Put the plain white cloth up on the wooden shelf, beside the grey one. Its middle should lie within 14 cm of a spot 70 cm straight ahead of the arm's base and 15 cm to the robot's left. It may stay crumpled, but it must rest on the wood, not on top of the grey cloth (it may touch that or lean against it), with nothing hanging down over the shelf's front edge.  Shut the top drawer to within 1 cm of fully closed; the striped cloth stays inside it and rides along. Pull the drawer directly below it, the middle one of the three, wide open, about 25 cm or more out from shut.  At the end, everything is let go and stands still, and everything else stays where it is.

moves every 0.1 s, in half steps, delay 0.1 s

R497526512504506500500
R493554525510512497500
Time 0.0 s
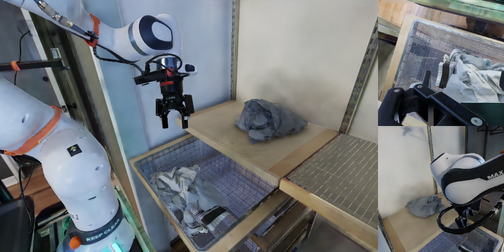C527 R488573383499593462422523558088e414477322

R491580539514518496500
R487594544516520496500
R485598546516522496500
R488572536514518498500
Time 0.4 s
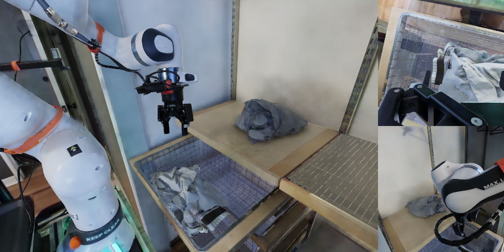C527 R487585389498595469428520566088e416476324

R488570536514518498500
R489574540516520496500
R487584544518522496500
R488568534512516497500
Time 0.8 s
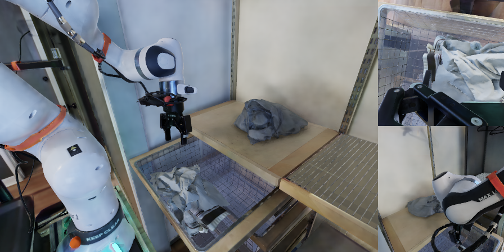C527 R486594393497597475433516572088e420475328

R488572534512518497500
R489576540514518496500
R487586546518522496500
R488568534514518498500
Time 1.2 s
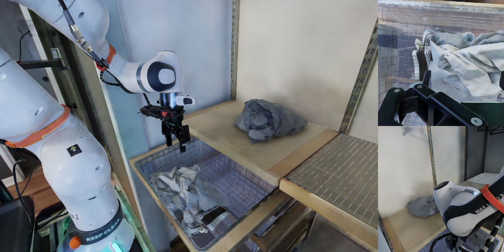C527 R484605398497598481439513578088e425474332

R488572534514518498500
R489574540514520498500
R489580544516520496500
R488568536512518499500
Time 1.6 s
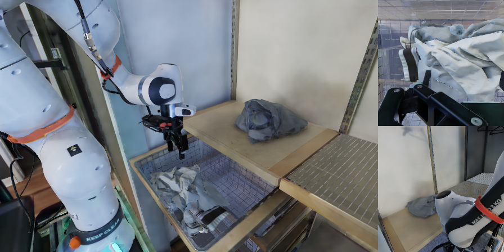C527 R483615403498599488445509583088e431473339

R489564529512516499500
R493554527510516499500
R495548525510514499500
R496542521508512499500
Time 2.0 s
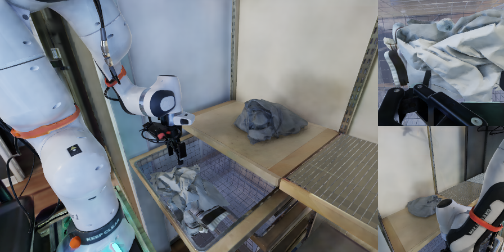C527 R481623407498600493451505587088e437474345

R498536516508510499500
R500530514506510499500
R501526512506508497500
R501522510506508497500
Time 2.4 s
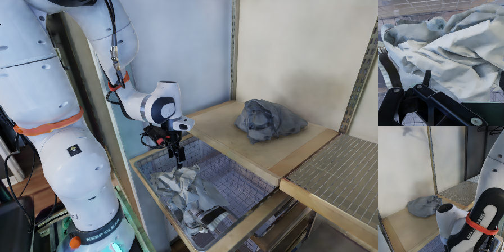C527 R480628409497600495454503589088e442474349

R503522510506506497500
R503522508506506497500
R504516503504506498500
R504512502
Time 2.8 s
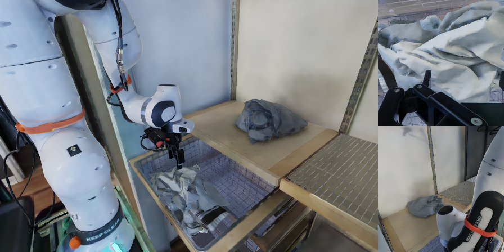C527 R480630411497600498456501590088e444475351

R504506500
R506502501
R506500501
R506500501
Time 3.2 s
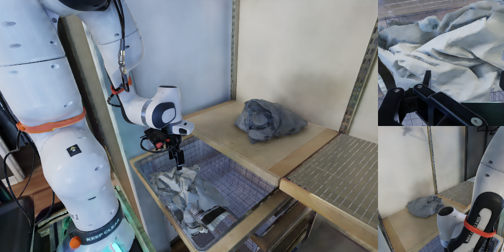C527 R480631411497600498457501590088e445475352

R504500500
hold
hold
hold
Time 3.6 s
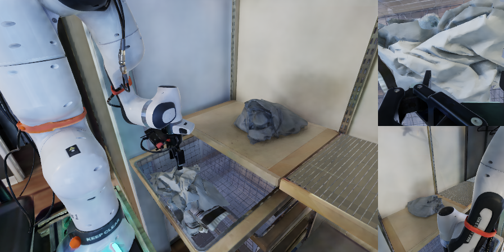C527 R481631411498600498457501590088e445475352

hold
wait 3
R500528500
R500554500
R498582498
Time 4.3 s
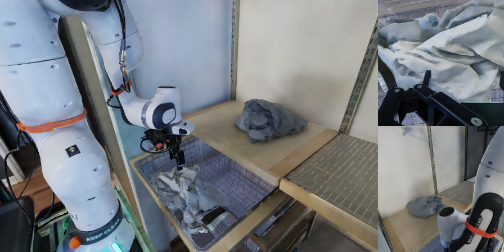C527 R481632411500600499457501590088e448476354

R498598496
R498594498
R500582504
R503568510
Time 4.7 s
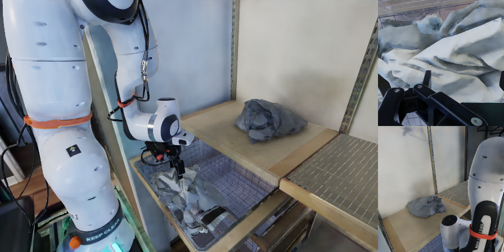C527 R479644409498600499457500590088e458481361

R506558513
R508554513
R509552511
R511554509
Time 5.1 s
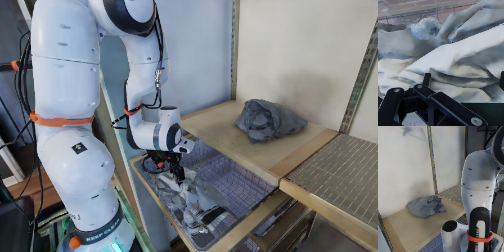C527 R479653410497600499457499590088e464487369

R513554507
R513556505
R513556505
R513544505498498496460
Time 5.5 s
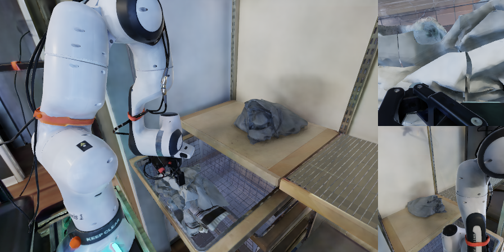C527 R478658410497600500458499591088e466491375

R515530504498498496460
R515518504498498496460
R517510504498500496460
R516508502496500497460
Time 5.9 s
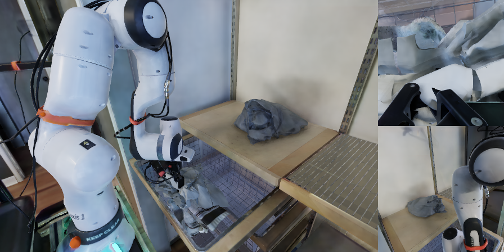C527 R478661410497600500457499590055e467494379

R516506502498500498460
R511506505498500498460
R506506501498500498464
R503506496496500500474
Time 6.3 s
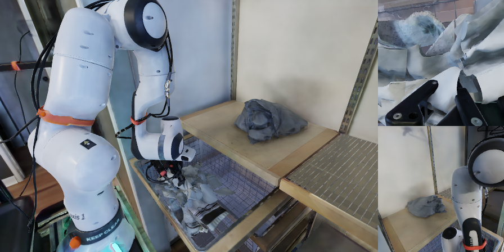C527 R480662411498600500457500590016e467494379

R499504494496500500484
R500500496498500500490
R500498496498500500491
R500498496498500500491
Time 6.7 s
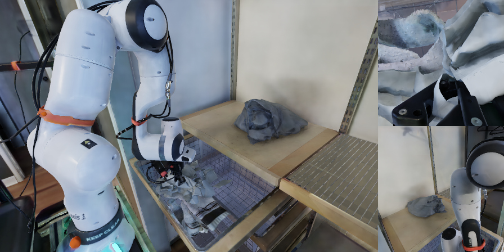C527 R480662411498600499457500590010e467495380

R500498496
R500496496
R498496498
R498496498
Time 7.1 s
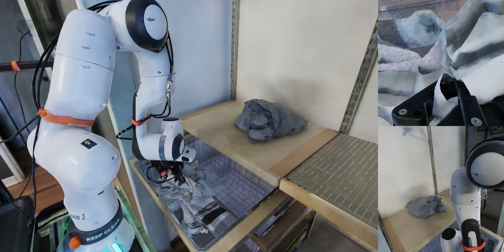C527 R480662410498600498457501590010e467495380

R498476500
R498456500
R500436500
R502420502
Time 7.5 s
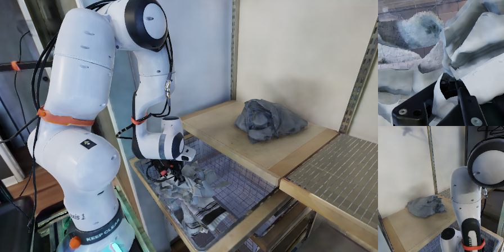C527 R480661411498600497457502590010e466492377

R500398496
R497380490506500497491
R494358485508498497491
R493340479507496495491
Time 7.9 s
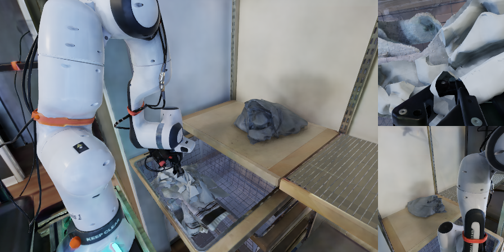C527 R479648412497600498459501591010e460484366

R495330474507496493491
R498326470507496489491
R498322470507494489491
R499322472507494489491
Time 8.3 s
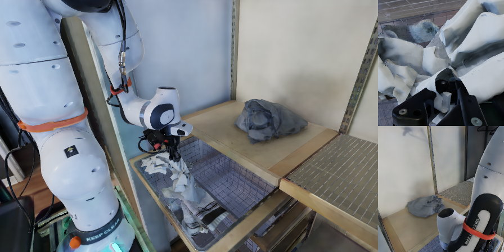C527 R478626411496600498459500591010e440475348

R495322478507496491491
R494324485507496493491e332528357
R493326491509496495491e356540374
R494328497510496497491
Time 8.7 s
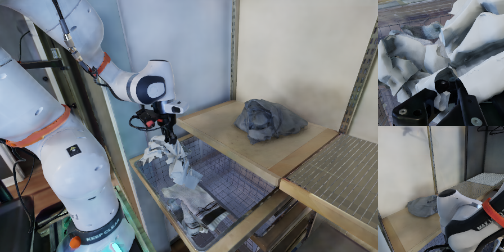C527 R477602408499600497458502591010e417475329

R498328504510496497491
R501330510510496499491
R510332517508492499491
R517334522508488499491
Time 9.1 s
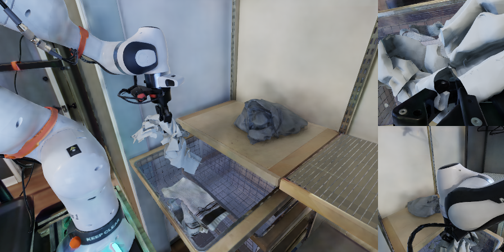C527 R476576408500600499458501591010e405481318

R529336525506484499491
R538340530504482500491
R542342531504482500491
R546342535502482502491
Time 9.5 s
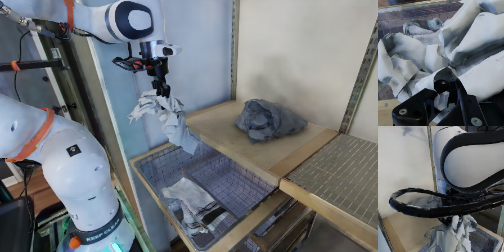C527 R478555409501600500454500589010e403482315

R538388532502486502491
R532434528500490502491
R525474523500492502491
R520492518500492502491
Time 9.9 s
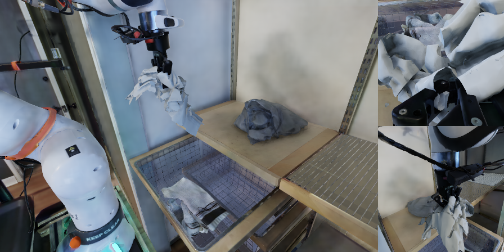C527 R480542412501600501451500587010e406480317

R518496514500492502491
R516492514502494500491
R514492512
R511494509
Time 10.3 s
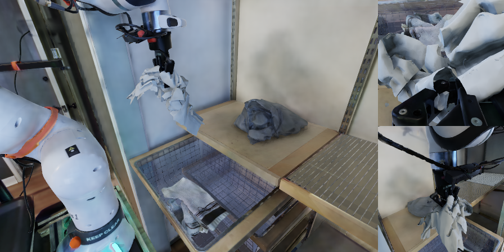C527 R482542413500600501449499586010e407479319

R507496505
R502500504
hold
hold
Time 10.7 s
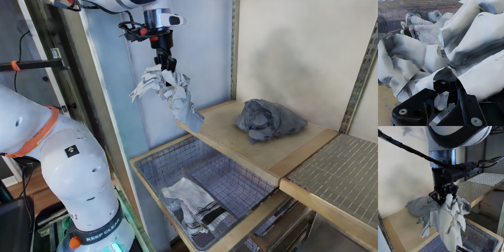C527 R483541413500600501449499586010e408479320

hold
R521502522502498500491
R543502541502496500491
R545502543
R559504553
R568506562500496500491
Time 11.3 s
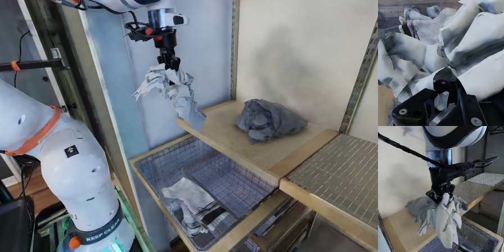C527 R487541417500600502447498585010e412477324

R577504571500494498491
R564502561
R564502563
R566500567500494500491
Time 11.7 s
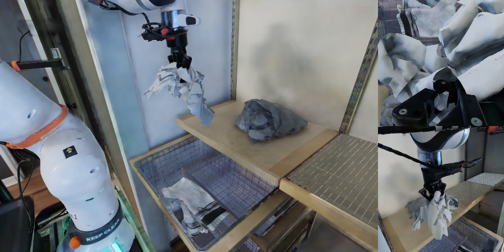C527 R497542425501600502446499584010e421474331

R573498572500494498491
R562500563
R564502565502494500491
R569502568
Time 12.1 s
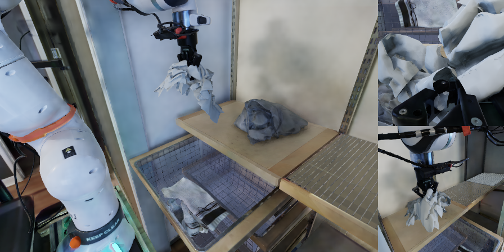C527 R507542435501600502443499582010e432473339

R575500573502494498491
R562500563
R564500567500494500491
R565500569
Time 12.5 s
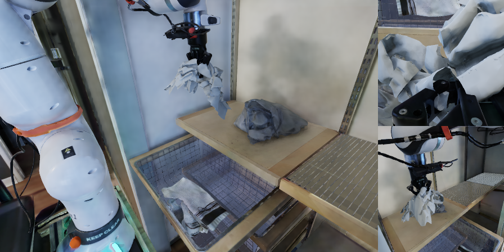C527 R515543442502600502442499581010e440474346

R571498574502494500491
R560500561
R560504561500494500491
R562510563498494500491
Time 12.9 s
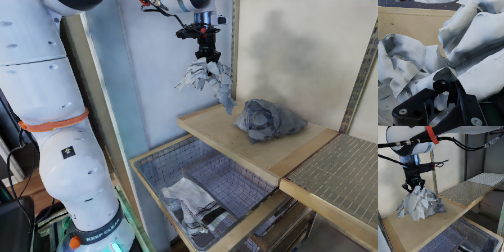C527 R525543450502600504440498580010e450476353

R567512568498492500491
R551510554498494500491
R546528549
R543544543
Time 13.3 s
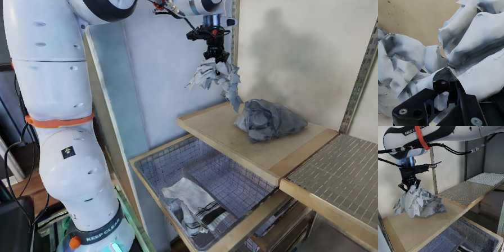C527 R535546458503600504438499578010e460481360

R528538533
R521552526
R517564522
R514578514
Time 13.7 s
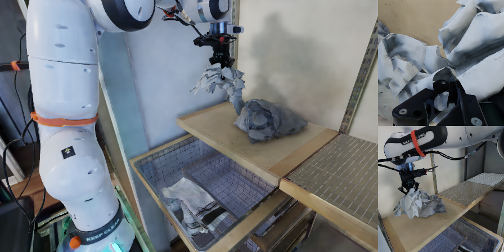C527 R539553461502600503438499578010e465484363

R511590509
R508598499
R505598491
R505586487
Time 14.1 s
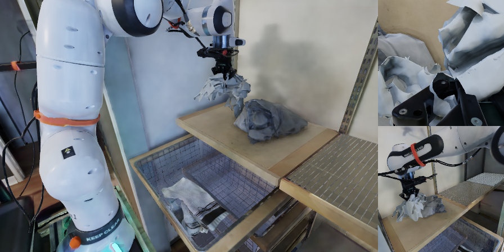C527 R542566462501600503437498578010e468486365

R502574486
R500564486
R500558486
R498556486
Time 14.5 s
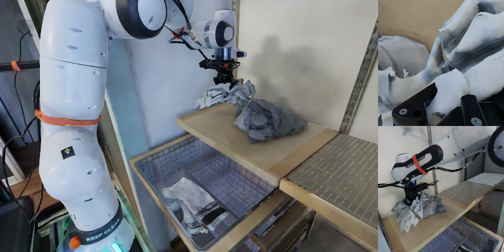C527 R543575461501600503437498578010e469487366

R500558486
R500562486
R502564484
R500552484500498498540
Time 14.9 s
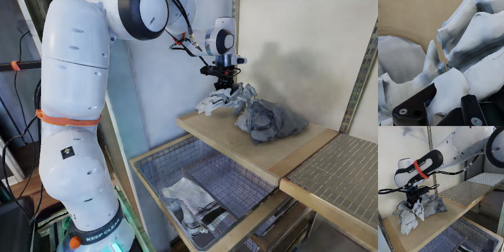C527 R544582461502600504437499578010e470488366

R498538486500498498540
R495522489500498498540
R495512491500500498540
R493508491500500498540
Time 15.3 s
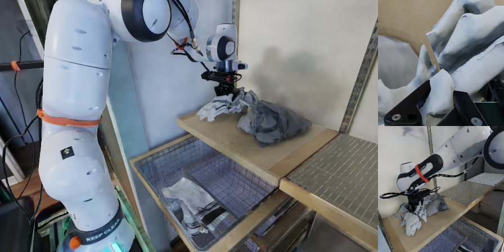C527 R544586460502600504437498577044e471488366

R493506493500500498540
R493502493500500498540
R493496495500500498531
R494494497500500498521
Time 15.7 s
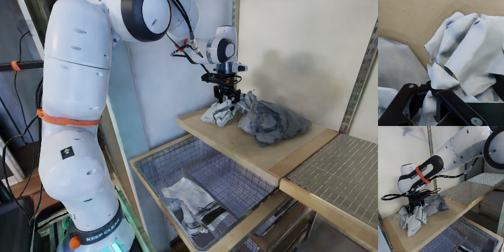C527 R544588459502600504437498577075e471488366

R496492497498500498513
R498496498498500500511
R500498498500500500511
R500500498500500500510
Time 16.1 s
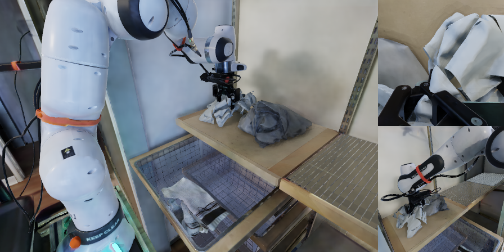C527 R543586459503600504436499577078e470488366

R500502500500500500510
R500500500500500500510
R500500500500500500510
R500500500500500500510
R500482502500500500510
R500462502500500500510
R498442498500500502510
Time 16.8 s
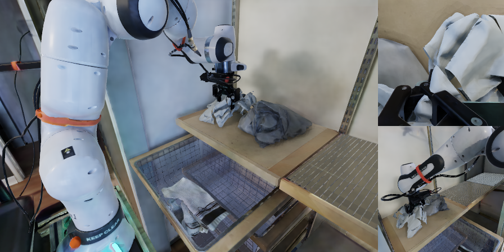C527 R543586459503600504436499577078e469487365

R496428497498500502510
R482412488498500504510
R472402483498500504509
R457394477499500506507
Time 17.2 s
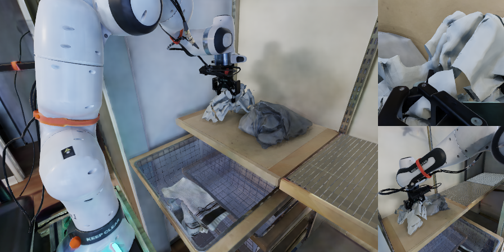C527 R543575457505600504437501577082e466484363

R448388472499500506506
R444384471501500506506
R442382469501500506505
R455418479501498508500
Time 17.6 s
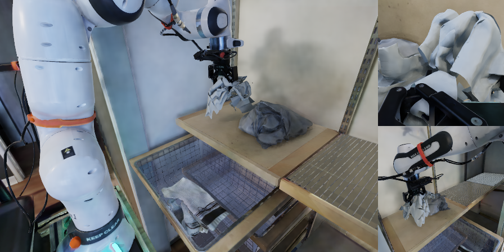C527 R537557452506600503437501578088e458480358

R466454488501498508500
R480486498501498508500
R486506502499498508500
R488512503499498510500
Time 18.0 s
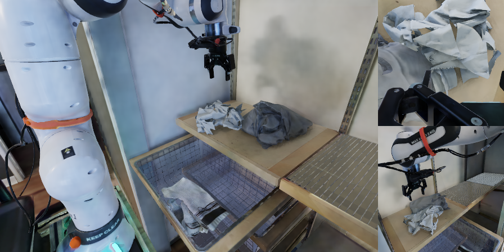C527 R535552451506600503437501578088e455478355

R489510505499498508500
R493506507501498508500
R497502506
R501500506
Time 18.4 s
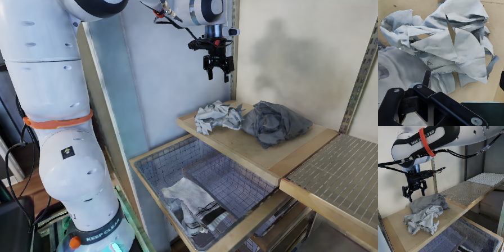C527 R533553451503600503437499577088e455478356

R503496506
R503494506
R503494506
R502496504
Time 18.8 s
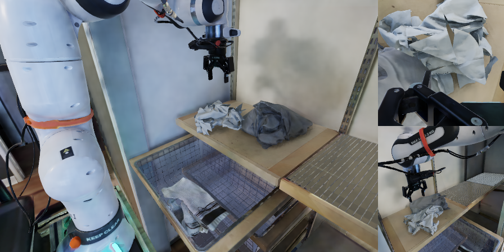C527 R533553451502600504437499577088e456478356

hold
hold
hold
hold
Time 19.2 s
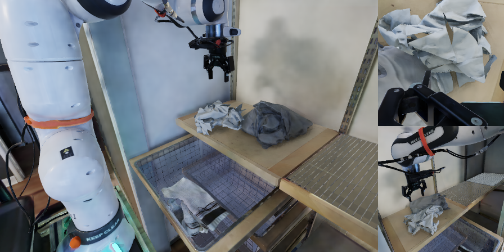C527 R533553451502600504437499577088e457479356

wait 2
R498526498
R496550497
R494576497
R494592497
R494600499
R494600497
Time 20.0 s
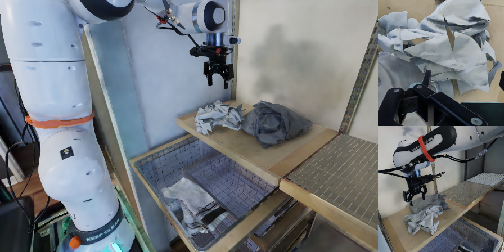C527 R533564451500600502436498577088e458479357

R493596495503500494500
R493592495503502494500
R493578495501502494500
R496564497501502492500
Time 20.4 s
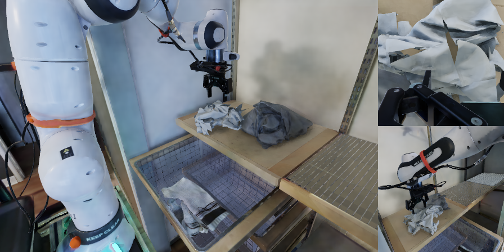C527 R531577451499600503436497577088e460480358

R498552498501502492500
R500548500501502492500
R500546500501502492500
R500548502501502490500
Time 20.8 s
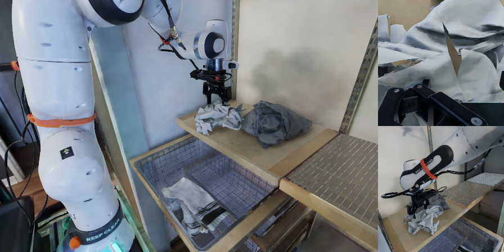C527 R531584451498600503436497577088e461481359

R500550502501502490500
R498550504501502490500
R497550504501502492500
R497548504501502492500
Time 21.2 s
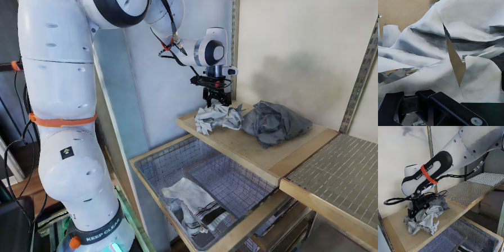C527 R531590451499600503436497576088e463482360

R498536502501504492460
R498528500501502492460
R498524500501502492460
R498524498501502494460
